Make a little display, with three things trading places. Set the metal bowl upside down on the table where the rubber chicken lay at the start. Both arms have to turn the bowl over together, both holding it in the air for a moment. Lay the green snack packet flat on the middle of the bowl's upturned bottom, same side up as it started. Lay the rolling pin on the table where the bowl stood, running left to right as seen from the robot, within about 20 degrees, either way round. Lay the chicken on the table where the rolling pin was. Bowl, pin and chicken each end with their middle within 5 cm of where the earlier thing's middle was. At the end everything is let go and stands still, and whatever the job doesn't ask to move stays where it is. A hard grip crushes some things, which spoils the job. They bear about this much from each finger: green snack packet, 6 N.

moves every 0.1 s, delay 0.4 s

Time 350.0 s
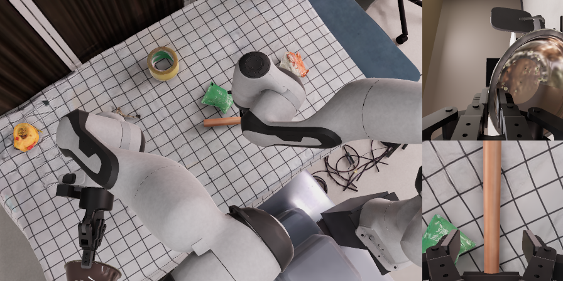C577 R523768336500600500509500400060e603641279 L430710228493500400500600500009e504640233

R499531500
R499536500500501500500
R499541500
R498539501
R497535501
R496527501
R496523502
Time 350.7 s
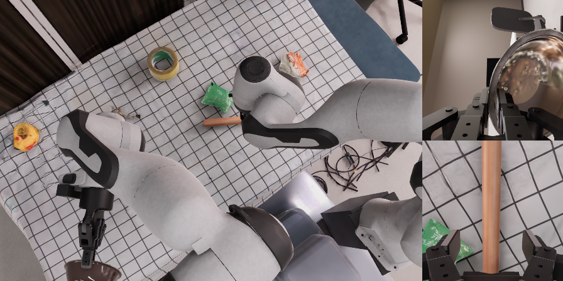C577 R523774335500600500509500400060e601642280 L430710228493499400500600499009e504640233

R496519502
R496517503
R496516503
R496515503
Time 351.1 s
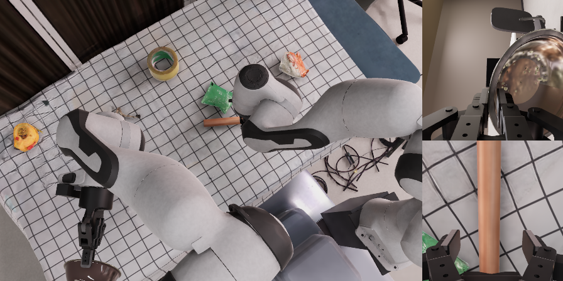C577 R524783335500600500508500400060e597646283 L430710229493500400500600500009e504641233

R495515503
R495515503
R495513503
R495510503
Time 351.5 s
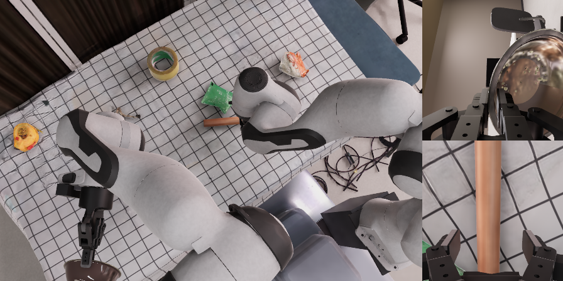C577 R524787335500600500508500400060e596647285 L430710229493500400500600500009e504641233

R495508504
R495506504
R495505504
R495505504
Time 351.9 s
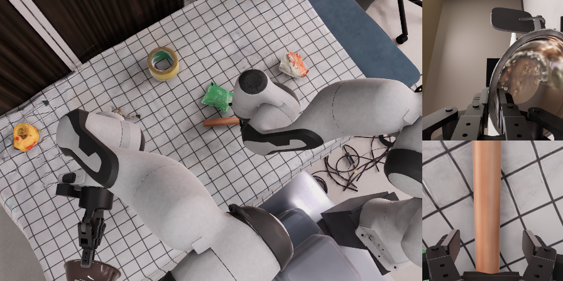C577 R524790335500600500508500400060e594648286 L430710229493500400500600500009e504641233

R495504503
R496503502
R498501501
hold
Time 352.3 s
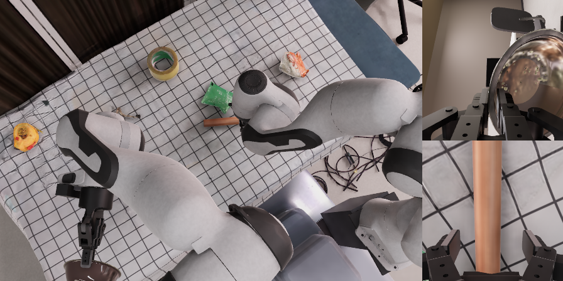C577 R524791335500600500508500400060e594649286 L430710229493500400500600500009e504641233

hold
R501498499
R502498499
R502498499
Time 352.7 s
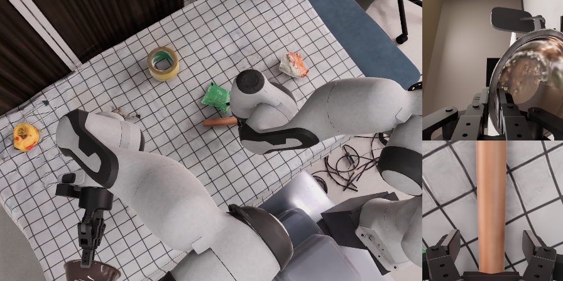C577 R523792336500600500508500400060e593650287 L430710229493500400500600500009e504641233

R502498499
R502498499
R502498499
R502498499
R502498499500500500460
R502498499500500500460
R502498499500500500460
R502498499500500500460
R502499499500500500463
R502499499500500500472
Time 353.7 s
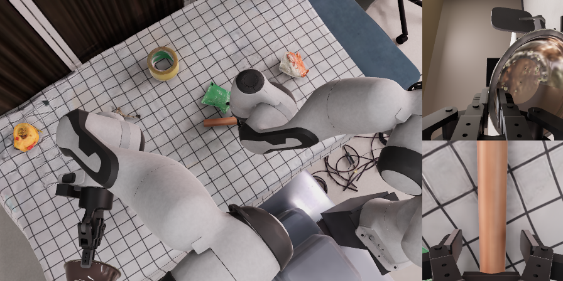C577 R522792336500600500508500400056e593650287 L430710229493500400500600500009e504641233

R502499498500500500475
R502499499500500500475
R501499499500500500475
hold
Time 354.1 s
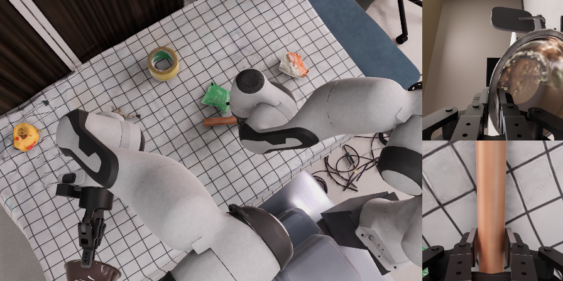C577 R522792336500600500508500400024e593650287 L430710229493500400500600500009e504641233

hold
hold
hold
R499477500
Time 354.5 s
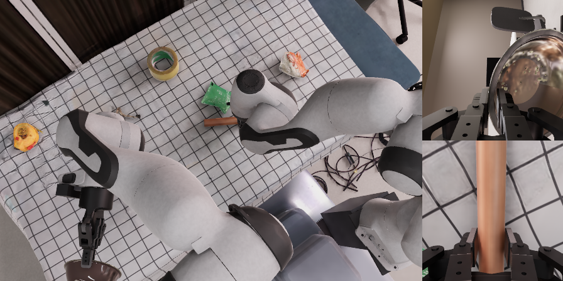C577 R523791336500600500508500400024e593650287 L430710229493500400500600500009e504641233

R498454499
R485438494500495500490
R471431489500491500490
R459448484499487501490
R451469482499485501490
R449488483498483500490
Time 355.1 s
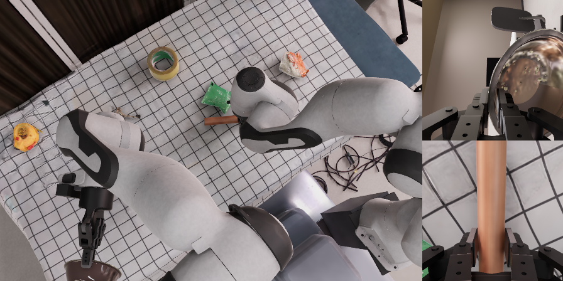C577 R523786336501600500508500400024e595648285 L430710229493500400500600500009e504641233

R461501490498487499490
R458507492498487499490
R454510494498486500490
R447510492498484500490
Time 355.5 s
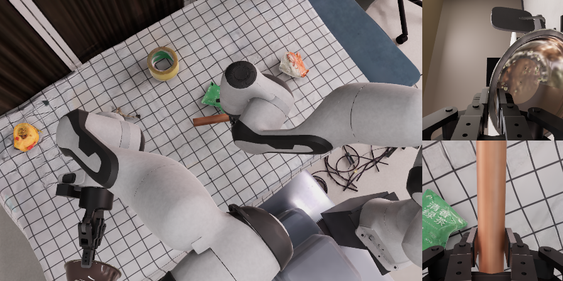C577 R513769331500600502517502402024e599643279 L430710229493500400500600500009e504641233

R455510494498487500490
R453514493498486500490
R452518492498486500490
R448520491498485499490
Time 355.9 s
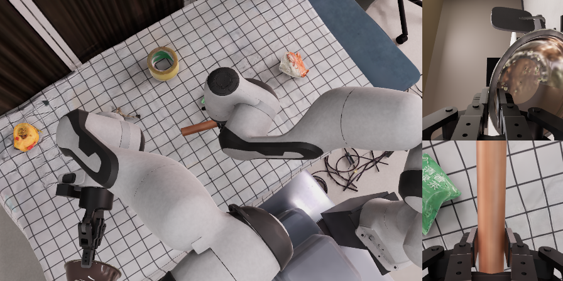C577 R504767327500600502529501404024e595645279 L430710229493500400500600500009e504641233

R451532492498486499490
R457540494498488500490
R465544497498490500490
R473537501497493500490
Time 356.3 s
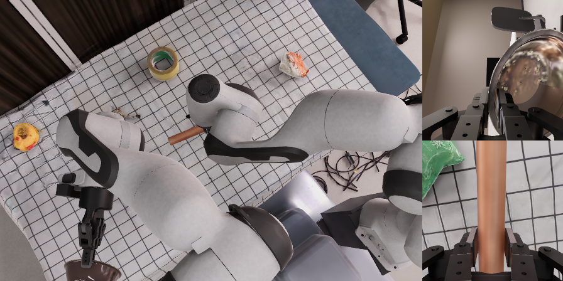C577 R493768323500600502540502408024e589649280 L430710229493500400500600500009e504641233

R478533504498495501490
R481529505498496502490
R483527504499496503490
R484525504499497503490
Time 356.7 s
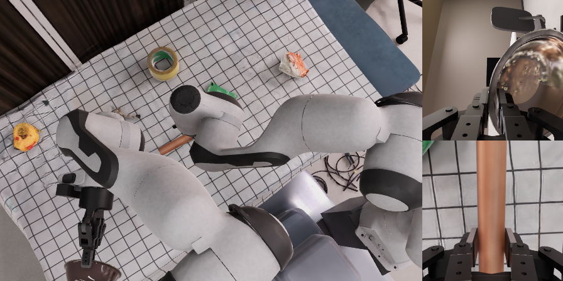C577 R485775320501600502548501412024e583655282 L430710229493500400500600500009e504641233

R485523504499497503490
R486521504499497502490
R486520504499497502490
R486520504499497502490
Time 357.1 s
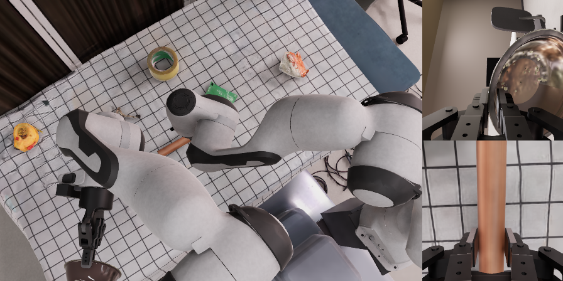C577 R483783320502600501550499413024e579660284 L430710229493500400500600500009e504641233

R486520504499497503490
R486518504499497503490
R487515504499498502490
R487513504499498502490
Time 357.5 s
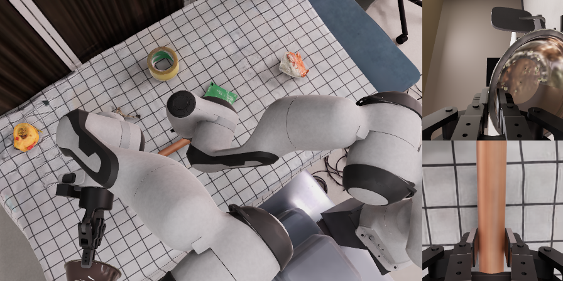C577 R483786320503600500550499413024e578662285 L430710229493500400500600500009e504641233

R487511504500498502490
R488510504500498502490
R488510504500498502490
R490510504499498502490
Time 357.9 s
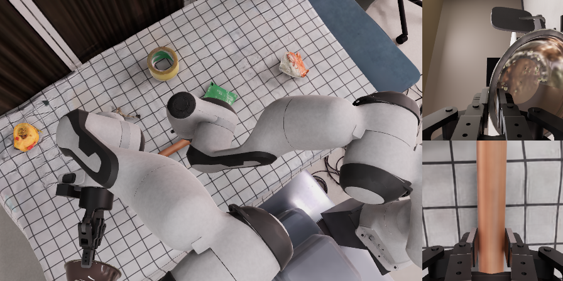C577 R483788320502600500550499413024e577664285 L430710229493500400500600500009e504641233

R492508503
R496505502
R498501501
hold
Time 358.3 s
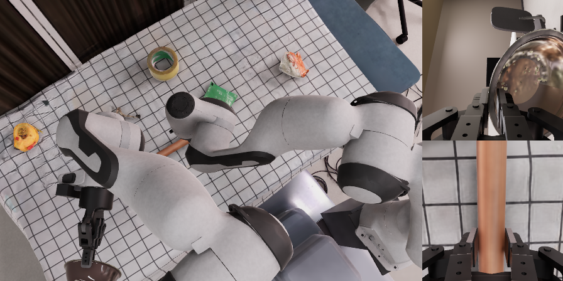C577 R481789320501600500551499414024e576665286 L430710229493500400500600500009e504641233

R502498499
R502498499
R502498499
R502498499
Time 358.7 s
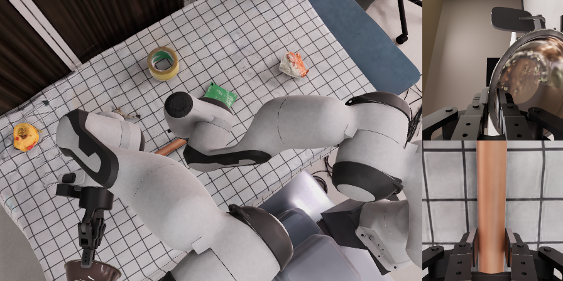C577 R479791321500600500552500415025e575667287 L430710229493500400500600500009e504641233

R502498499
R502498499
R502499499
R502499498
R502499498
R502499498
R502499498500500500521
R502499498500500500521
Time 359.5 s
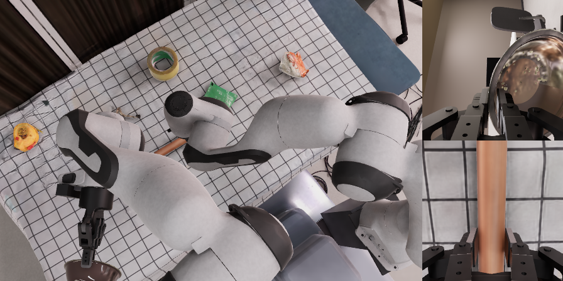C577 R479791321500600500552500414025e575667287 L430710229493500400500600500009e504641233

R502499498500500500521
R502499498500500500513
R502499499
R502499499
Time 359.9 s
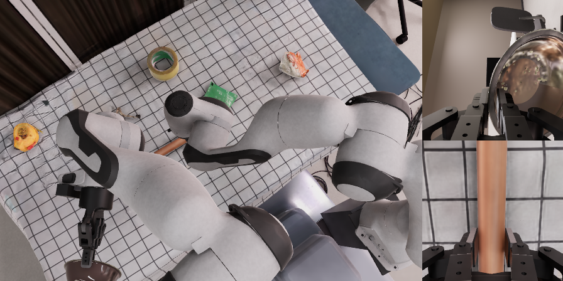C577 R479791321500600499552500414029e575667287 L430710229493500400500600500009e504641233

R502499499
hold
hold
hold
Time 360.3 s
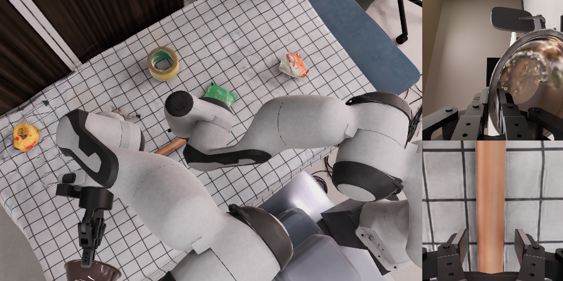C577 R479791321500600499552499414046e575667287 L430710229493500400500600500009e504641233

hold
hold
R499477499500499500500
R499454498
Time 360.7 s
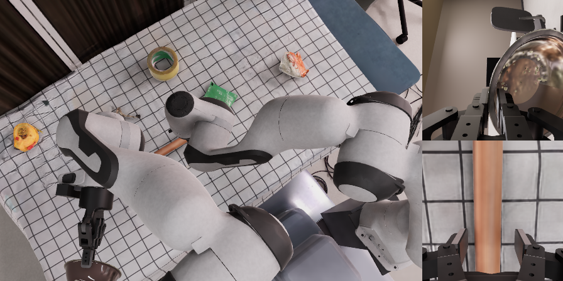C577 R480791320500600499552499414046e575666287 L430710229493500400500600500009e504641233

R501439484500493500529
R506433469500487499529
R511450456500482498526
R514469449500479497517
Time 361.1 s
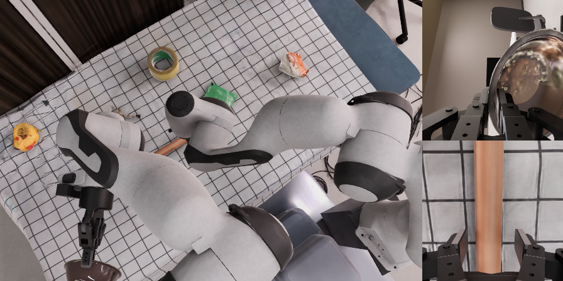C577 R480790321500600500552500414046e575666286 L430710229493500400500600500009e504641233

R515487457500482497508
R515498459500481497500
R513502459501480497500
R510502465501482498500
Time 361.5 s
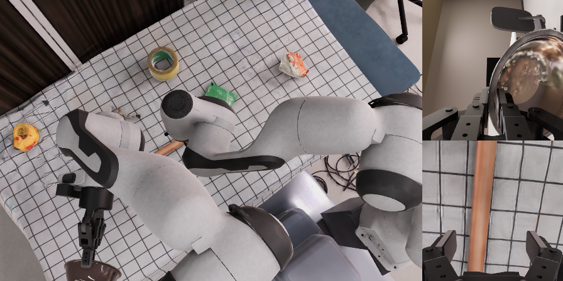C577 R478772313497600500562502421071e581657282 L430710229493500400500600500009e504641233

R507500463502481499500
R506499462503480500500
R505498467503482500500
R506498464503481500500
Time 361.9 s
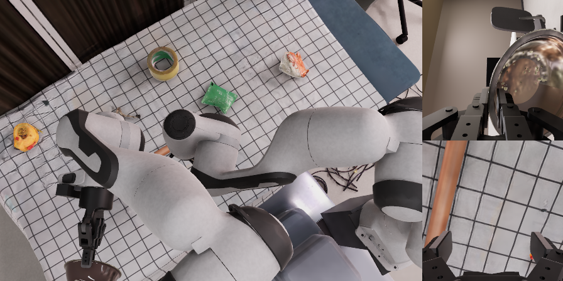C577 R481770299500600498576499434075e585652278 L430710229493500400500600500009e504641233

R506498462503480500500
R505498468503482500500
R504498466503481501500
R503498467503481501500
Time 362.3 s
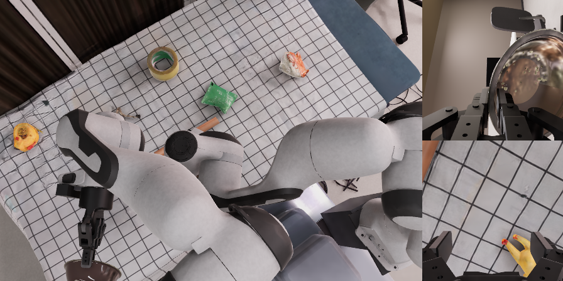C577 R483770286500600497586498449075e586650275 L430710229493500400500600500009e504641233

R503498469503482501500
R502498479503487501500
R501498483503489501500
R500498487503490501500
